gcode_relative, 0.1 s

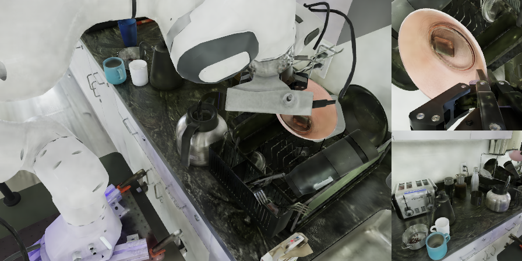R 437 -161 365, 48 18 -86, -62 76 -19, 6. Camera 21 -498 775, 38 59 -71, 85 -53 0

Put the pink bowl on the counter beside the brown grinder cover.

G91 G1 X-11.3 Y9.1 Z2.4 A-2.0 B0.3 C-1.1 S0.0
